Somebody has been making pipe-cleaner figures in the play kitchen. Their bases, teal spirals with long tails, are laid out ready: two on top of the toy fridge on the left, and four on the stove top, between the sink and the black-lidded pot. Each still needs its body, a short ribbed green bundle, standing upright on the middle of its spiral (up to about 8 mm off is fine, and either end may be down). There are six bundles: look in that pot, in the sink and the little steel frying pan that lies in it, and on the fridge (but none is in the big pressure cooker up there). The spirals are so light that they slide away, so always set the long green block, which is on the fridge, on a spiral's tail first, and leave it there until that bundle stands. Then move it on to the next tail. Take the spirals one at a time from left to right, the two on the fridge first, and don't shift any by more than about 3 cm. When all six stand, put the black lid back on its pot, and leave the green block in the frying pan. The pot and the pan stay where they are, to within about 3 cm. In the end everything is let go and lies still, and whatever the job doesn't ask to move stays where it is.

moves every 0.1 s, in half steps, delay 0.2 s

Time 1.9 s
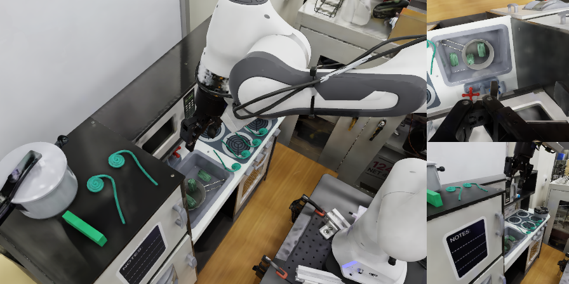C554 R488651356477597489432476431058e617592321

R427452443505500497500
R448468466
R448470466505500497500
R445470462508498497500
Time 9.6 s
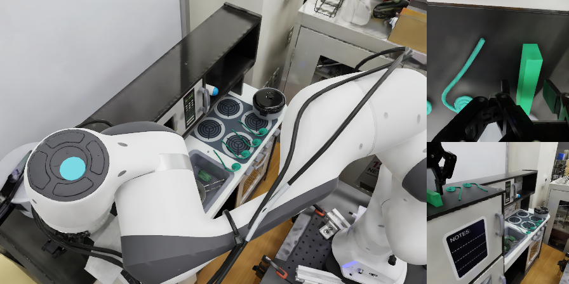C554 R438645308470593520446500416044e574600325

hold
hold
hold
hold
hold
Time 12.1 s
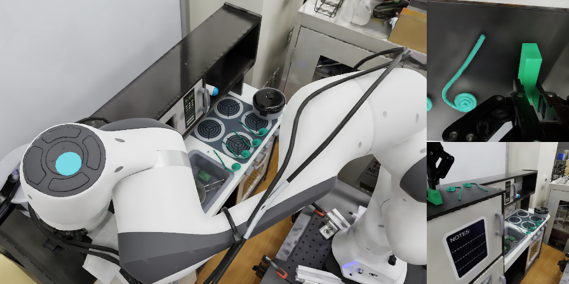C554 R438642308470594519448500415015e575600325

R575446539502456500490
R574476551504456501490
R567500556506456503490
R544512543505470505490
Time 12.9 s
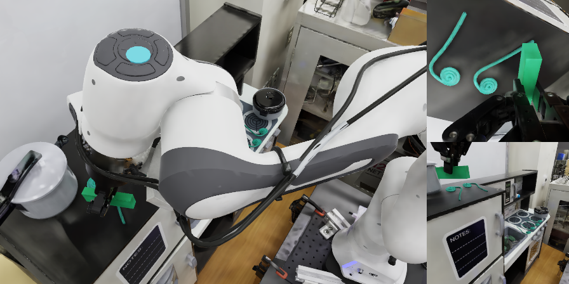C554 R451634316467594504486499401015e591594325

R507532509503492505490
R505528505503498507490
R505520505503500507490
R505518505501500506490
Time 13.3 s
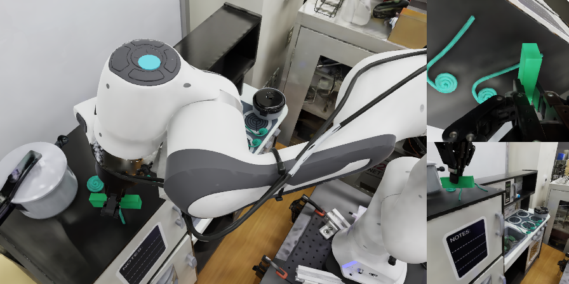C554 R452639317467594502493500400015e594593325

R505518505
R503518507
R503518507
R501512506
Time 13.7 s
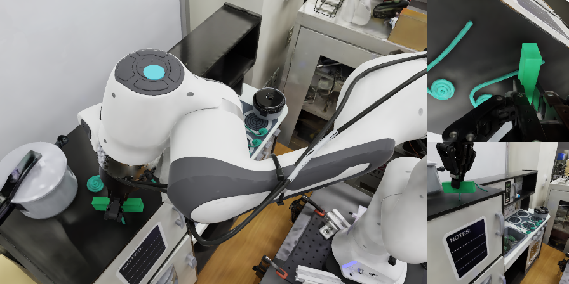C554 R453642317467594502494499400015e595593325

R501506506
R501502506
R501500506
R501500504
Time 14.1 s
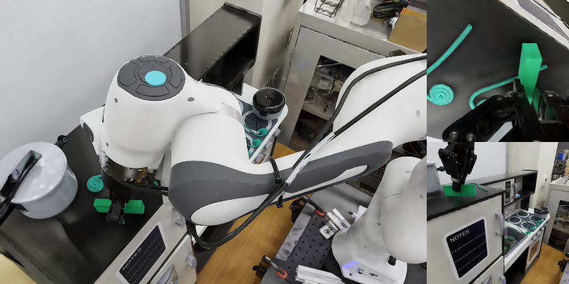C554 R453644317467594502494499400015e595593325

R503500505
hold
hold
hold
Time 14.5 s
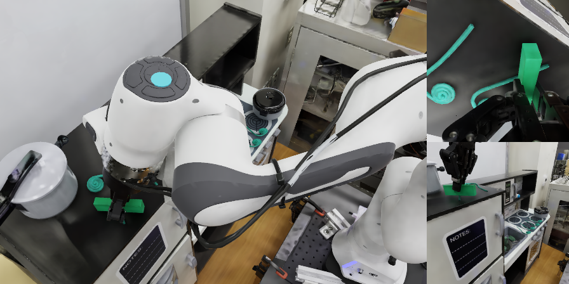C554 R453643317465594502493500400015e596593324

hold
hold
hold
hold
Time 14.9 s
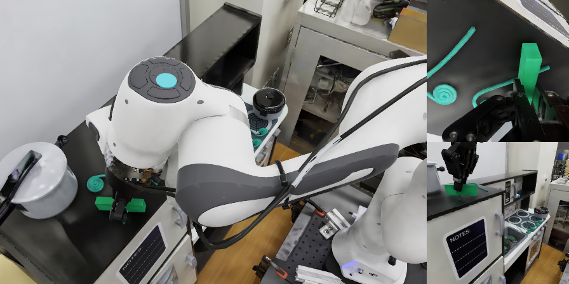C554 R453644318465593503493500400015e597593324

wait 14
R496498497
R498498498500500500517
R498498498500500500517
R500500498500500500517
R500500498500500498509
hold
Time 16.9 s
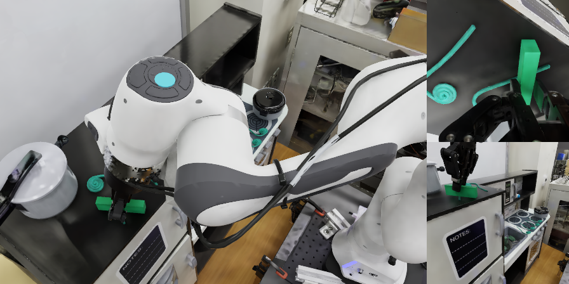C554 R453643318464593502493500400031e597593324

hold
hold
R504502499
R504500499
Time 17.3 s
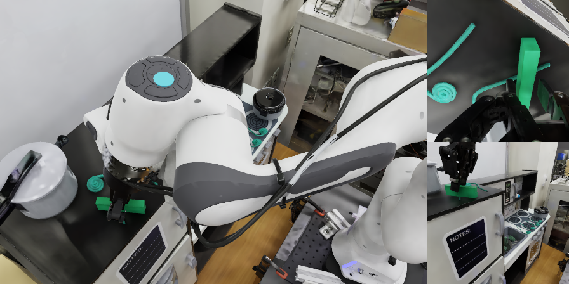C554 R452643318464593502493500400032e596593324

R504500501
hold
R502490502
R502482502
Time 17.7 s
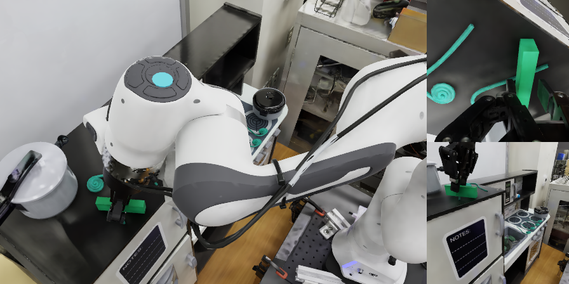C554 R453643317465594502493500400032e596593324

R500464502
R500452502
R512450526502508500519
R525456552502514500519
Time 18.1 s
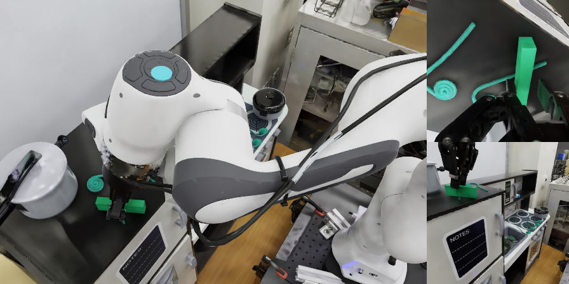C554 R453639317465594502493500400032e596593324

R531464567500520500516
R543478583500524500507
R552486586500524500500
R560496587500526500500
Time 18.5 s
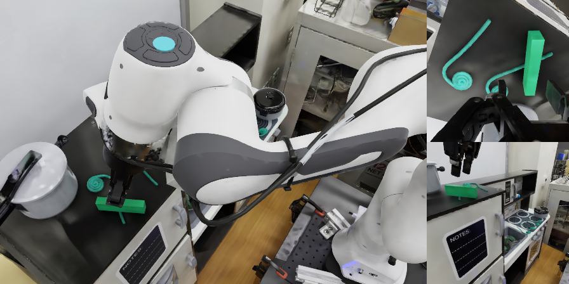C554 R456634325466594504488500401051e598593325

R552502564500520500500
R556510562498520502500
R559514565498522502500
R566518578498524502500
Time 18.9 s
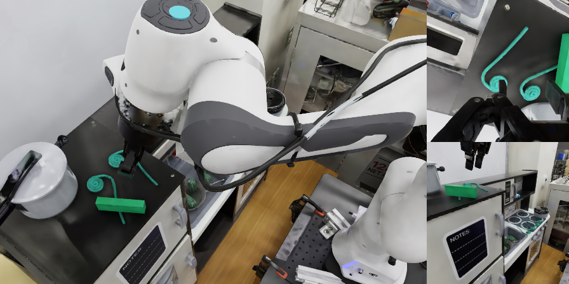C554 R461632336467594508480501402050e602592324

R554516560498520502500
R550528558498522502500
R548540557498522502500
R551552568497524504500
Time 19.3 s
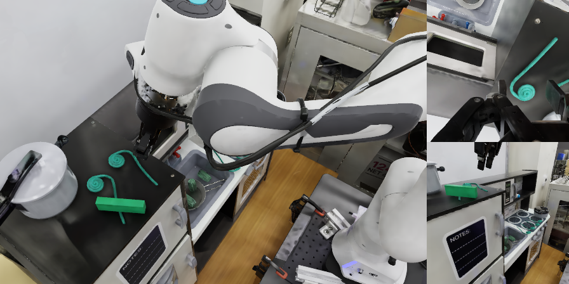C554 R467634346469595510472501404050e606592324

R541540554499520506500
R537550552499520506500
R536560547499522506500
R535572551499524506500
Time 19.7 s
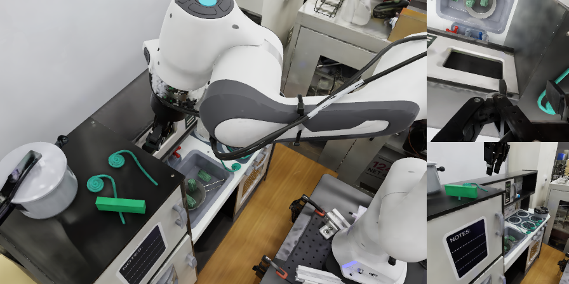C554 R472640355472595512464501407050e608592323

R531558541499520506500
R529564540501520506500
R529568540501522506500
R530580545501524506500
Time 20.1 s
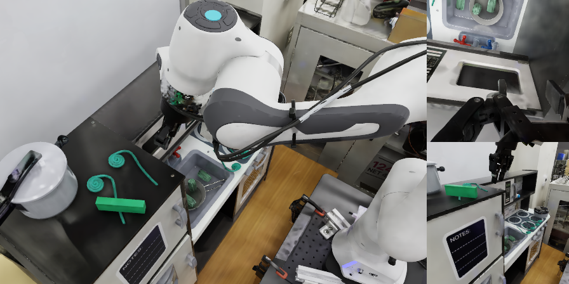C554 R474649360473595513457500410050e610592323

R527562536503520507500
R525566536503520505500
R523572536505522505500
R523584540505524505500
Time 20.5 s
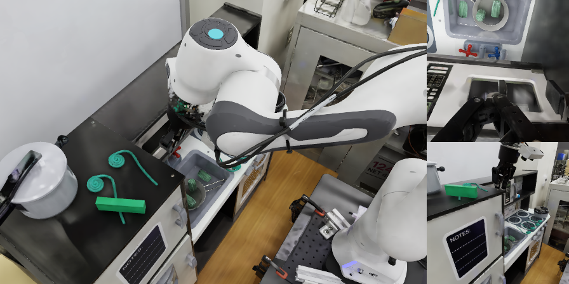C554 R477659365474596514450499414050e610591323

R518568533505520505500
R516572531503520505500
R512578530503520505500
R511590534503522505500
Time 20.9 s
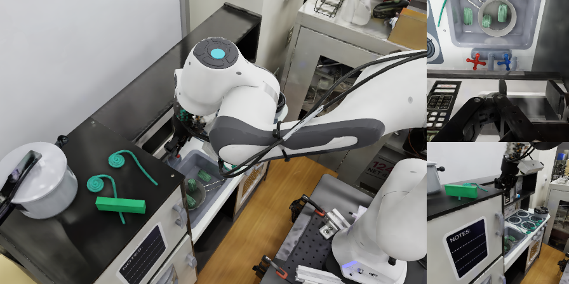C554 R479670369476596516443499418050e609591323

R508572527505518505500
R509576525503518505500
R507578523503520505500
R509590525503522505500
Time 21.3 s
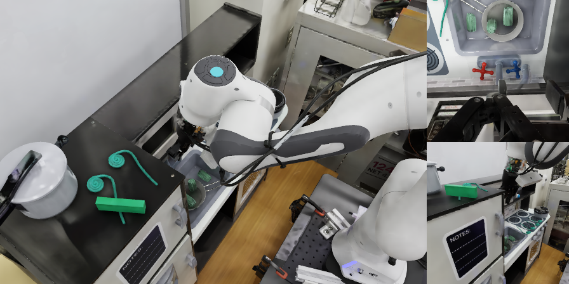C554 R479681372478596518436500423050e606592325

R507572521503518505500
R507576521504518503500
R507578523503520505500
R507588525503522505500
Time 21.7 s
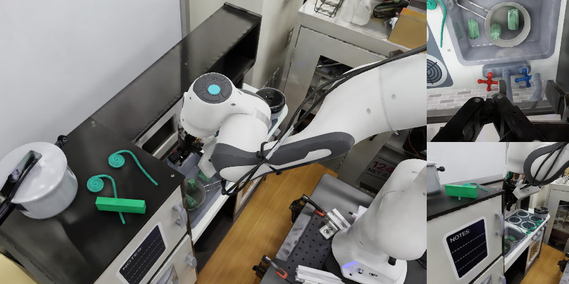C554 R480692375480596520430500428050e602592328

R507570519503516505500
R507576519501516504500
R505578521501518504500
R507588523501520504500
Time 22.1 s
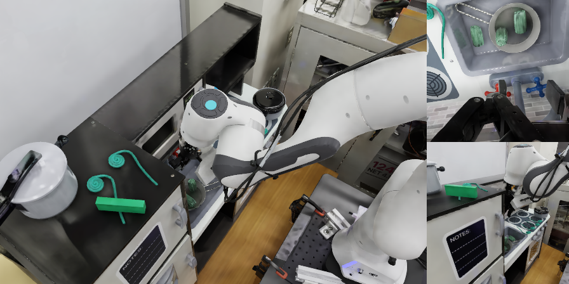C554 R481703378482596522425501434050e596593331

R506570517501516504500
R506576515501516504500
R506578517501518506500
R506584517501518506500
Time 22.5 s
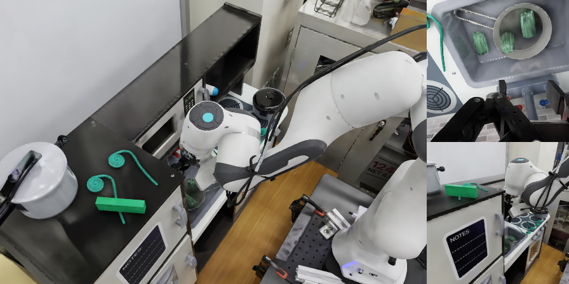C554 R481715381485596523420502440050e590595336

R506570515499516506500
R504564513499514506500
R503554510499512506500
R501546510501512506500
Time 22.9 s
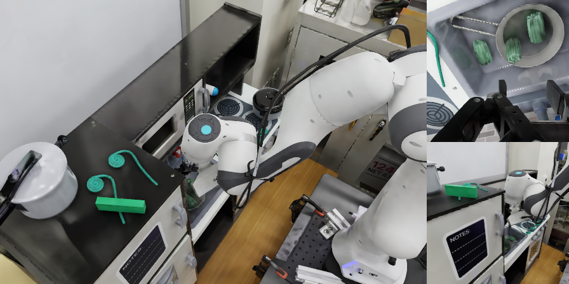C554 R482726383487596525416502446050e585597341

R497540508501510506500
R495532505499508504500
R493526503499508504500
R494522501499506506500
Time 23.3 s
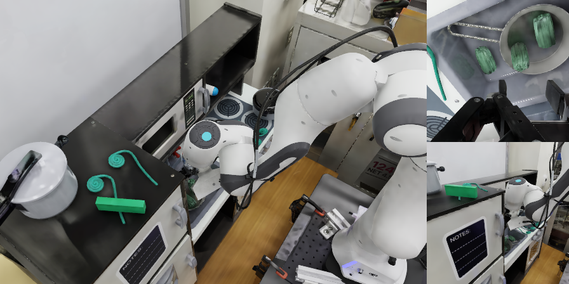C554 R483732385488596525413502450050e581599344

R494520501501506506500
R496520501501506506500
R496522501501506506500
R496516499501504506500
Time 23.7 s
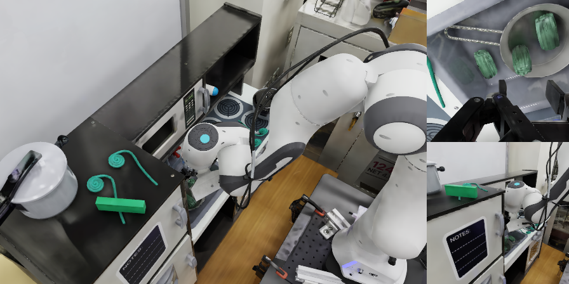C554 R483735385489596526412502452050e579600346

R494510497
R495504495
R495500495
R497500495
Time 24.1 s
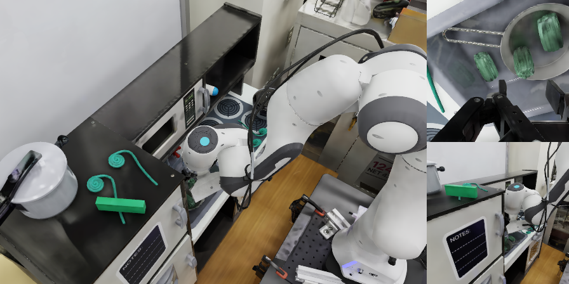C554 R482737386489596526412502453050e577601346

hold
hold
R505502497
R507502497
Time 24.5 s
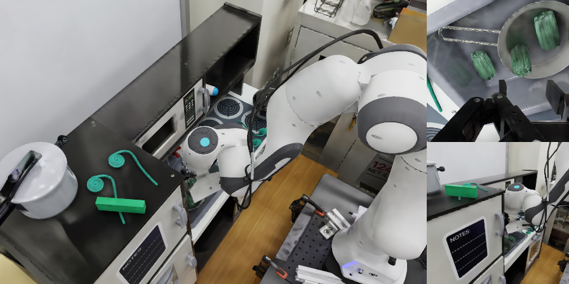C554 R481737386487596526412501453050e577601346

R507500497
R507500497
R504498499
R502496498
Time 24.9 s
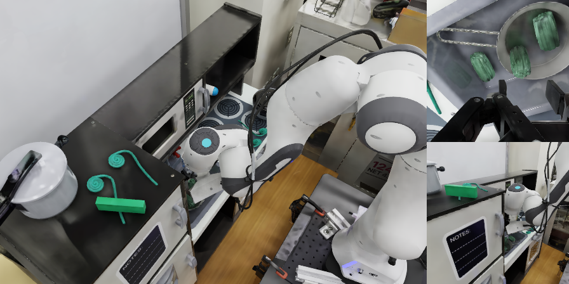C554 R482738385487596526411500454050e577601346

R502496500
R502494500
R502494500
R502494500
R502496500
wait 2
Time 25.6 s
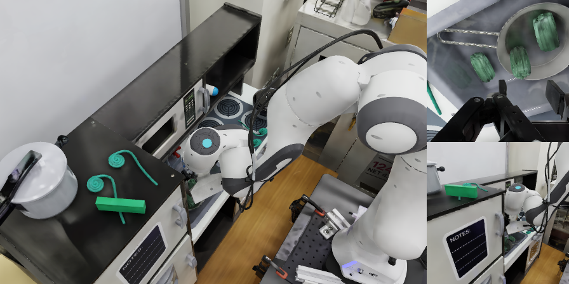C554 R482737385486596526411500454050e577601346

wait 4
R498514500
R496526499
R494538501
R490550503
R487554504
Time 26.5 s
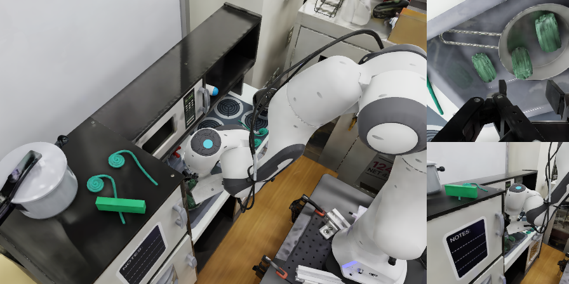C554 R483738385487595527411501454050e577601346

R485552506
R481546507
R479532507
R477528507
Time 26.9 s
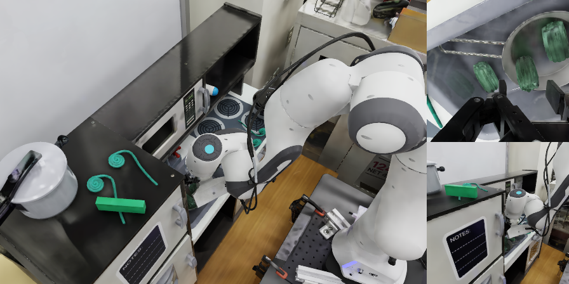C554 R484744385487596527411501454050e574603348

R477528507
R477530509
R477532509
R477530509
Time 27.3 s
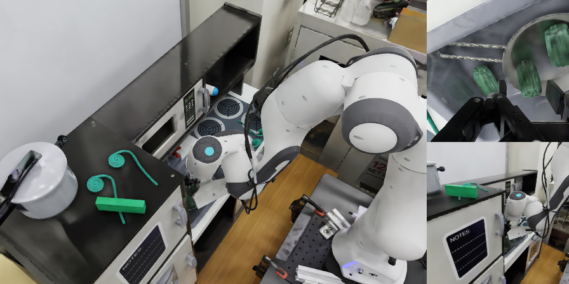C554 R484746385487596527411501454050e572604349

R477524507
R479520505
R479516505
R479514505
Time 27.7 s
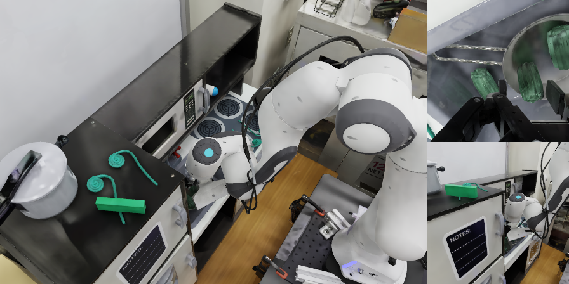C554 R483748386487596526411501454050e570606349

R483512506
R487510504
R493506503
hold
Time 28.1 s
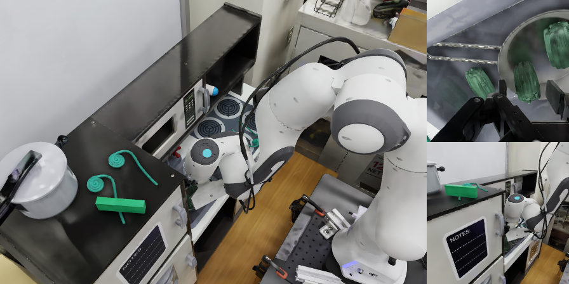C554 R481750386487596526411500454050e569607350

hold
R502496498
R502496498
R502496498
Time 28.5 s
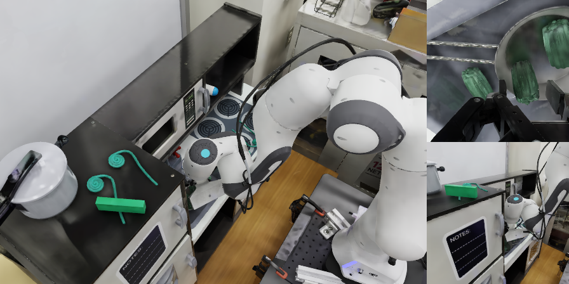C554 R480750387486596526411500454050e568608351

R502496498
R504496499
R504496499
R504496499
R504496499
R504496499
R504498499
R504498499
R504498499
R504500499
R504500499
R504500499
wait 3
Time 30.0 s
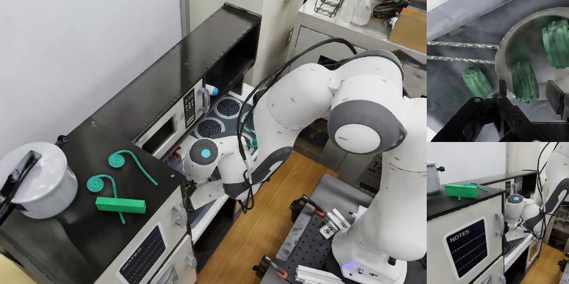C554 R481750386487596526411500454050e568607350

hold
R500500500498500498460
R500500500498500498460
R500500500498500498460
R500500500498500498462
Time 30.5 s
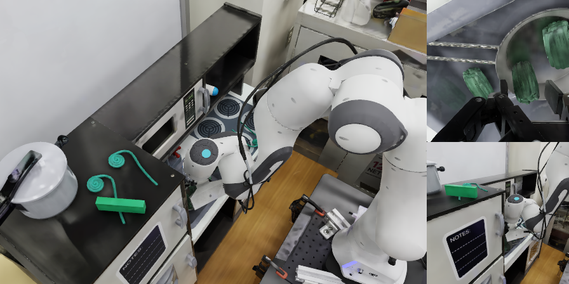C554 R481750386487596526411500453038e569607350

R500500500498500498471
R500500500500500498480
R500500502500498498482
R500502502500498498482
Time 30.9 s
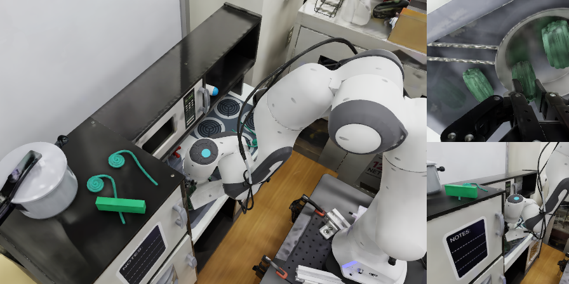C554 R481750386487596526411500454019e569607350

R500500502500500500482
hold
hold
hold
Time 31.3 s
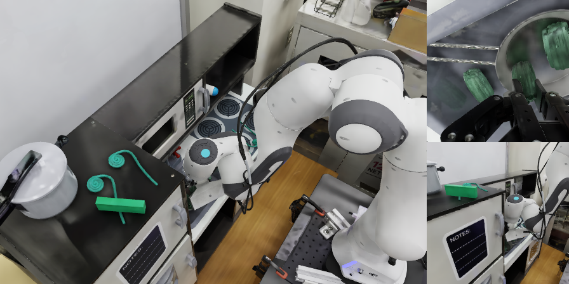C554 R481750386487596526411500454019e569607350

hold
R498486502
R498470502
R498448502
R500428500
R506394489500496500490
R512368475500492500490
R519350462502488500490
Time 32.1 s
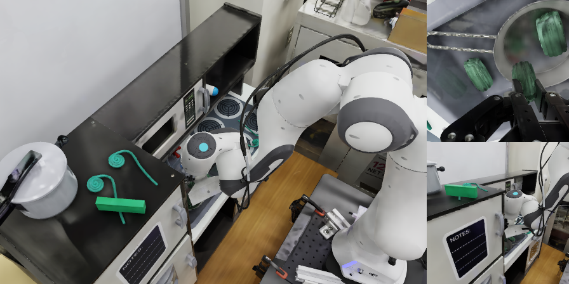C554 R479742387487596525411500454019e574603348

R529342456502486498490
R533342454502484498490
R534344456502482500490
R532346458502482500490
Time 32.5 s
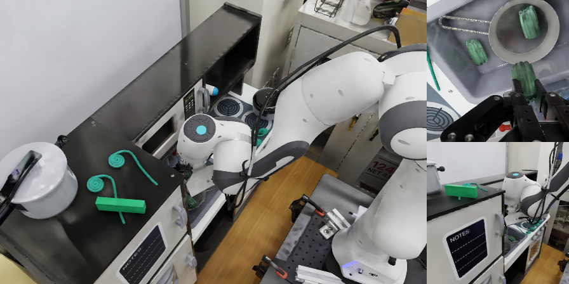C554 R479719381486596524414500449019e586596339

R530350460502480500490
R526350459502478500490
R518350456500476502490
R508348455500474502490
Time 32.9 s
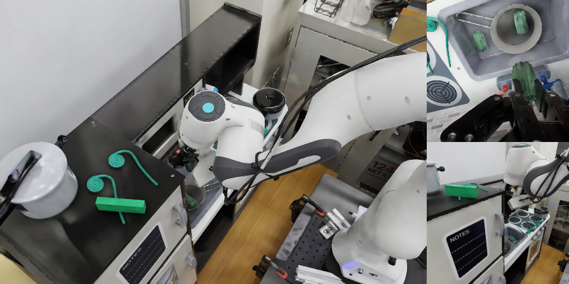C554 R483696375484596523420501441019e601592328

R502346456500472502490
R492348456500470502490
R484350455498470502490
R471354451498468502490
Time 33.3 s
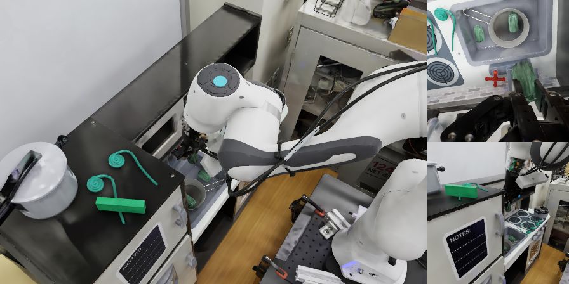C554 R485672368481596521429501430018e611592321

R459356450496466501490
R439366445496464501490
R426374441496462501490
R402392438496460501490
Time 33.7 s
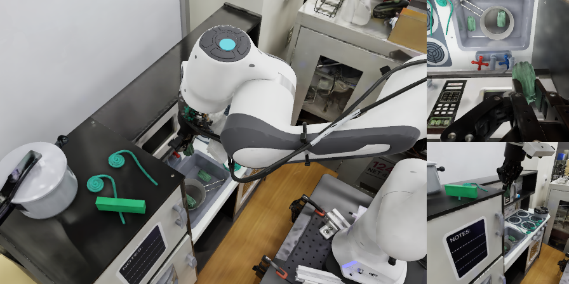C554 R482650358477596518442501418018e614592319

R380410436496458499490
R373438444496462499490
R374462452494468497490
R378476461494472497490
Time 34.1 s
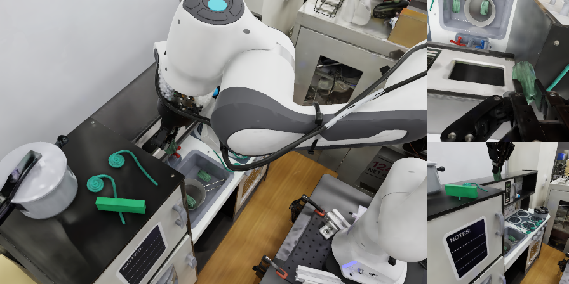C554 R471634347473595512461501408018e608592322

R402484476496480497490
R404484478498480500490
R404482476500480500490
R405480474502478500490
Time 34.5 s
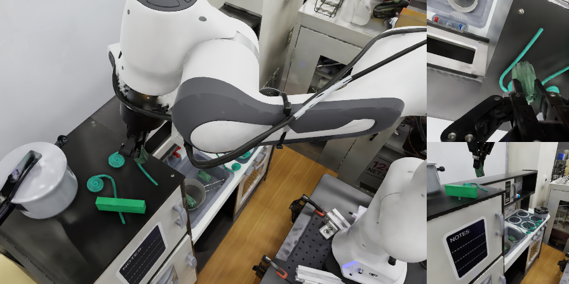C554 R459631340472596506474498403018e595593327

R410484479502482500490
R417496484502484500490
R426506492502486500490
R434512497502488500490
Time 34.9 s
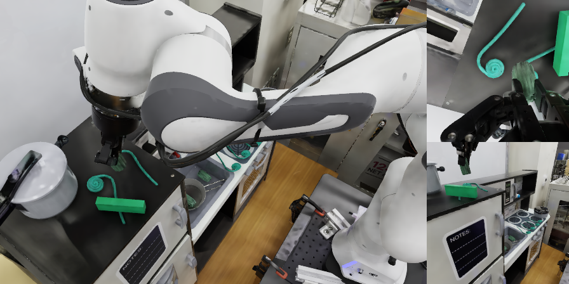C554 R450629333472596502485498401018e586596330

R443512500502492500490
R449510501504494501490
R455510502504494501490
R459510502504496501490
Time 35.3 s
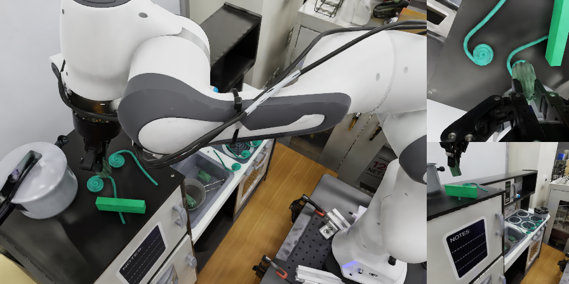C554 R444630331472596499492497400018e579598332

R461510505504496501490
R461510505504496503490
R465510507
R468508510
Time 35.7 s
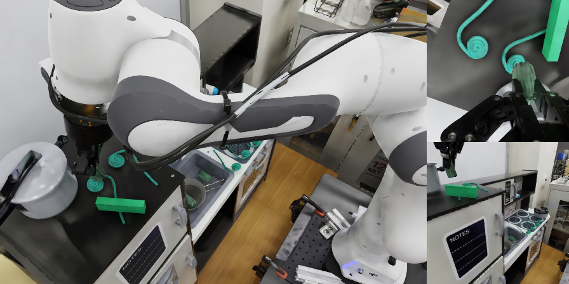C554 R441630329472596498495497400018e576599332

R472508510
R474506512
R476508513
R476508513
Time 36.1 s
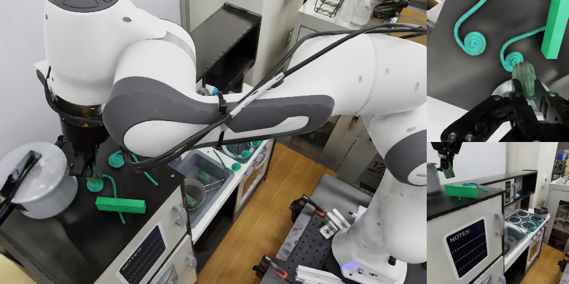C554 R440631329472596498497497400018e575600332

R479508509
R483506508
R487502504
R493498503
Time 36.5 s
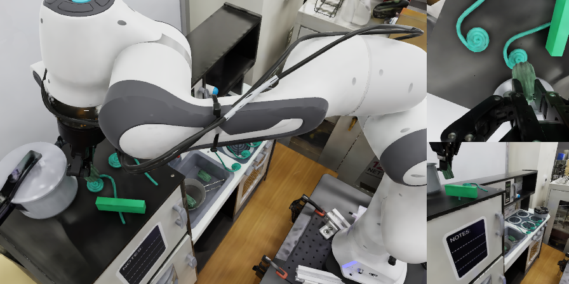C554 R438632330472596499497499400018e573601333

R498496502
R500496500
hold
hold
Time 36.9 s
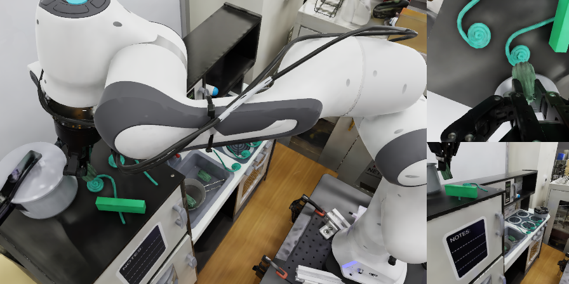C554 R437632331471596500496499400018e572601333

hold
hold
hold
hold
